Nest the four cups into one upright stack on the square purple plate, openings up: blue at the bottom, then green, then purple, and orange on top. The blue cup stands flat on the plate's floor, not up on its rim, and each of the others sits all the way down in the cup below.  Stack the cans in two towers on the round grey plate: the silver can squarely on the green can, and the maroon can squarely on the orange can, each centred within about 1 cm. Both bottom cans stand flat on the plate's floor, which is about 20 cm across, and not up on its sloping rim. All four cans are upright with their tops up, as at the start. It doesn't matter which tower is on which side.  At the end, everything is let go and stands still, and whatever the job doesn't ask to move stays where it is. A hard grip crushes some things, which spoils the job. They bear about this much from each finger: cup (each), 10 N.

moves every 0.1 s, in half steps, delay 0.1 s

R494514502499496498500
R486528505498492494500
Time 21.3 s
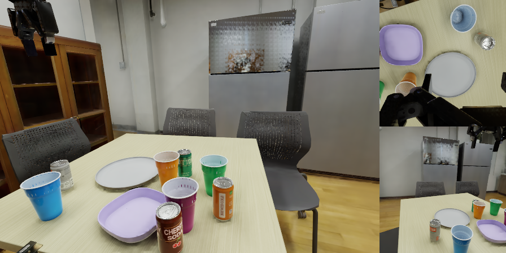C514 R413488368498599510414493550087e413420241

R468570504496480488500
R452604507493470480500
R438642505489460473465
R431664502487454470465
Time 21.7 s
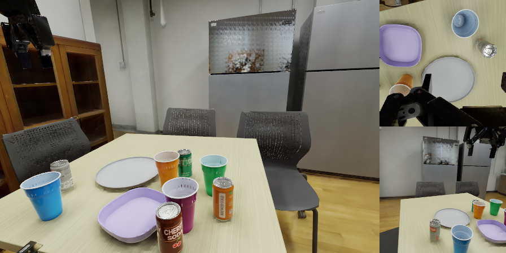C514 R407497368502600508409498542085e413419243

R427674503487450470469
R425676504487450470478
R424676506487450470487
R422676507487452470500
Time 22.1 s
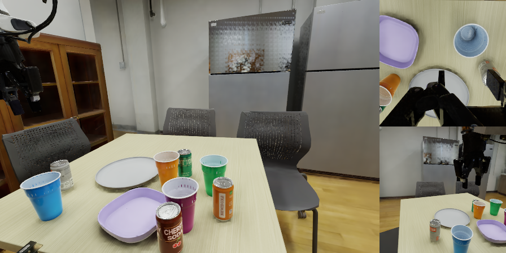C514 R396522367517598504403516519054e413417255

R426668509488458474500
R433660511487464480500
R451626512490476487500
R468592514494486495500
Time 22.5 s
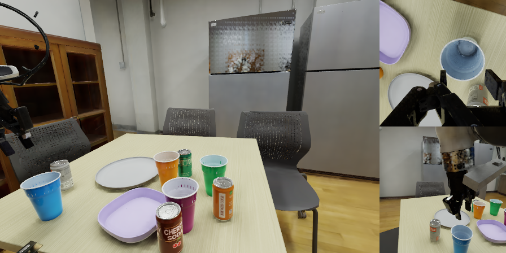C514 R387546365532595504405532495052e412416274

R482552519496494501500
R490522520
R493504520
R496496518
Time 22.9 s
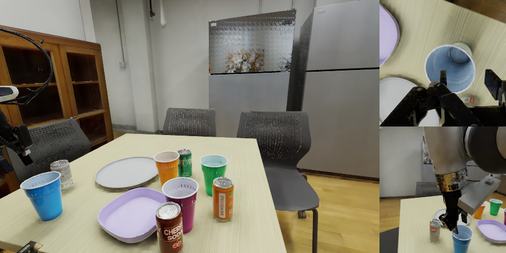C514 R384556365532595502406532490052e413417287

R497496515
R498498514
R500498510
R500500507
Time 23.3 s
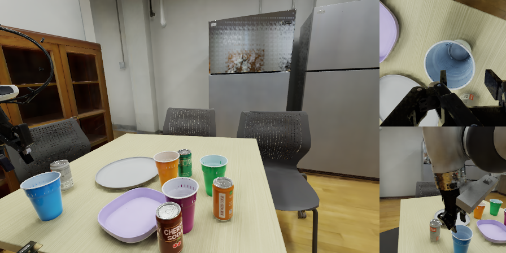C514 R383555366532595503406532490052e414417287

hold
hold
hold
hold
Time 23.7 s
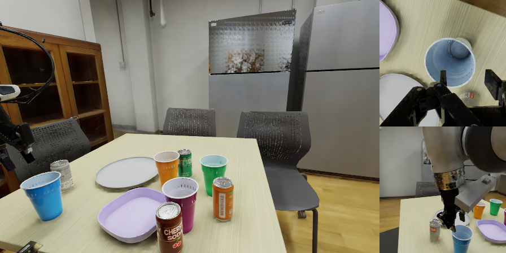C514 R383555367532595503406532490052e414417288

hold
hold
R498514504
R496528511
R493554513
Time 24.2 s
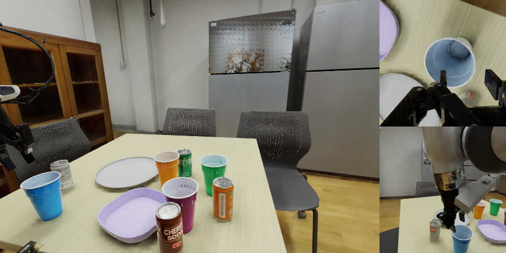C514 R384555367533594503406533490052e414418289

R489574516
R491580512
R493578508
R494562499
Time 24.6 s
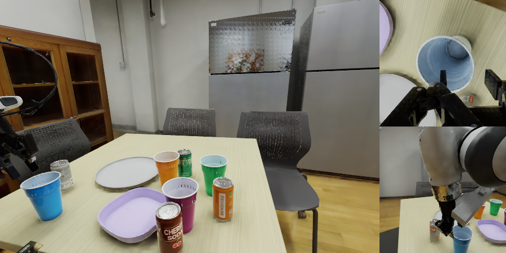C514 R383564369533594504406534490052e416420298

R496544495
R496524495
R496510498
R496502498502500499460
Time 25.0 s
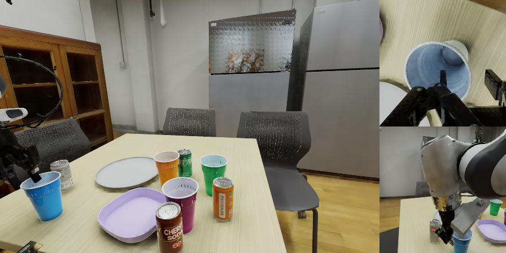C514 R383571368532595502406532490052e417423305

R499500498502498499460
R499500498502498499460
R500500497502498499467
R502500499502500499476
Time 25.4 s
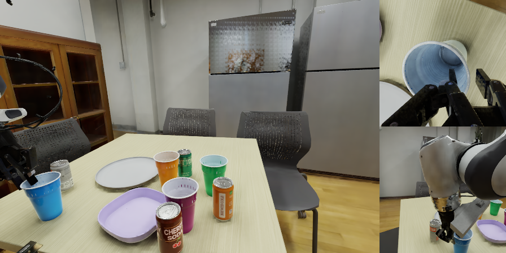C514 R383571368532595503406532490026e417423305

R502500499502500499485
R500500497500500500494
hold
R506486495
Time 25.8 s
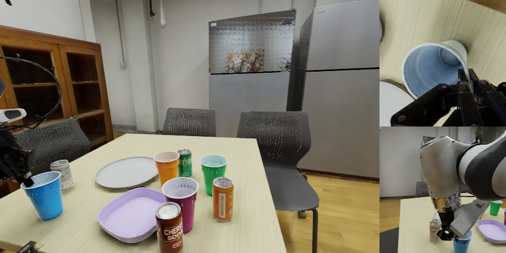C514 R383571368533594503406533490006e416423305

R512472493
R538436491501502502500
R565402486500504503500
R611386483501508502500
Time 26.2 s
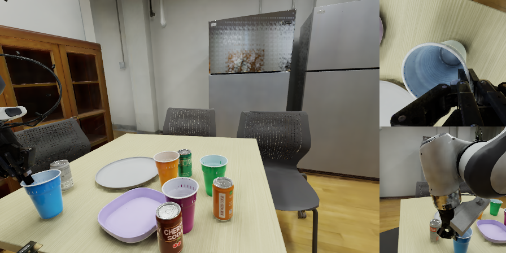C514 R384568368532595502406532491006e416422301

R647380478502508499500
R674410470502510499500
R686440463502512499500
R686468460500512500500
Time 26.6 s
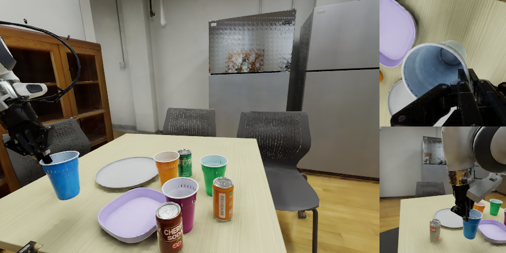C514 R402554369531595501405531497006e416416283

R679486461500512503500
R672498464499512506500
R667504468499512506500
R645528475499510506500
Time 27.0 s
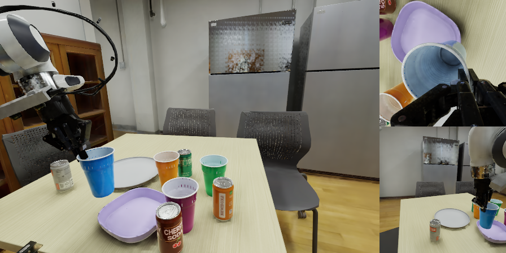C514 R433551365530595498405530505006e418415275

R625550479500508503500
R583564484
R547574486
R520570493
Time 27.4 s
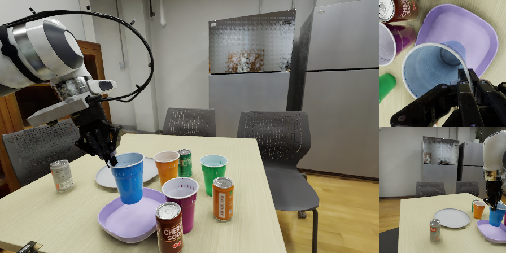C514 R449557362530595498405530509006e421415278

R505562496
R502548499
R501538502
R504524505
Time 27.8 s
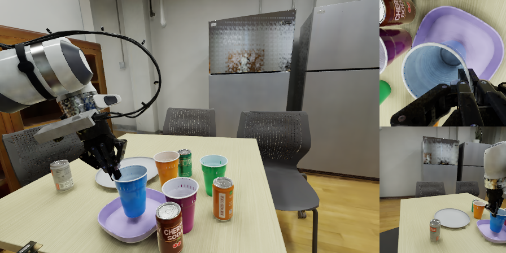C514 R449564361529596498405529508006e425416284

R505514506
R508508507
R508506507
R506506505
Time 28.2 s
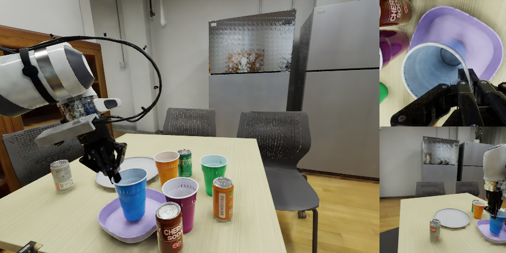C514 R449566361529596497405529508006e426417286

R508506504
R505506504
R502504503
hold
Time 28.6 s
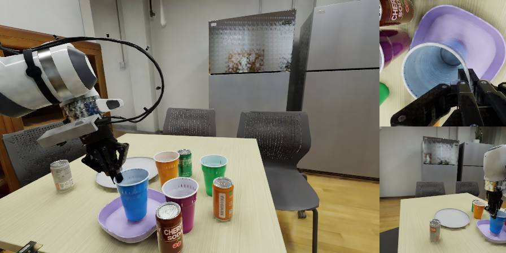C514 R450566362529596497405529509006e427417287

hold
hold
hold
hold
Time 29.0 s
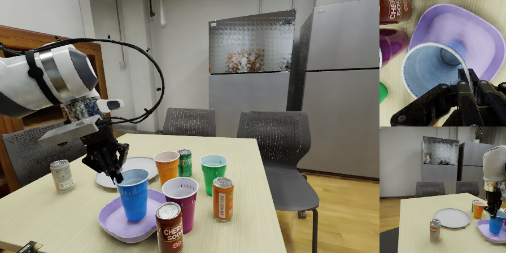C514 R450567362528596497405528509006e427417288

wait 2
R501506502
R502514503
R502516503500500500540
R501516504498500501540
R499498498500500503540
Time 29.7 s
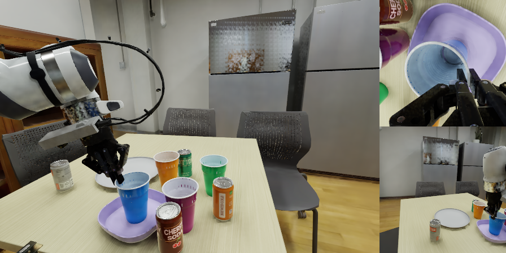C514 R450568362529596497405529509014e428417288

R496478495500500503532
R504440499501502502524
R512402503500504500515
R549402518499510498507
